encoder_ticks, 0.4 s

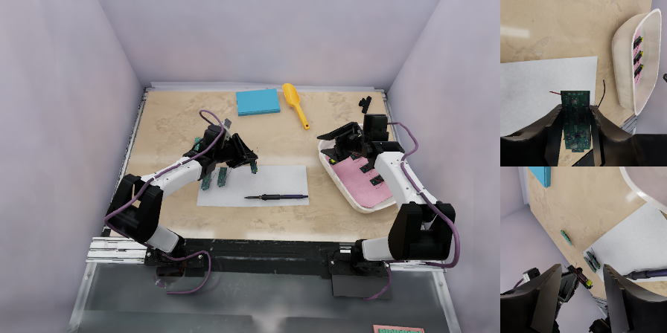R joints 2 81 59 -25 -26 69, 361 -186 188, 59 45 -67, -58 -35 -74, 47. L joints -25 86 48 1 18 -53, 329 61 133, 54 -61 -58, 7 -66 75, 28. Camera -163 24 977, 47 4 -88, 5 -100 -2
2070,2968,2717,1768,1755,2838,47,1760,3027,2595,2063,2257,1439,28

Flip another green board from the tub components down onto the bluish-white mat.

2082,3233,3133,1294,2098,2780,48,1727,3113,2773,1689,2031,1665,10
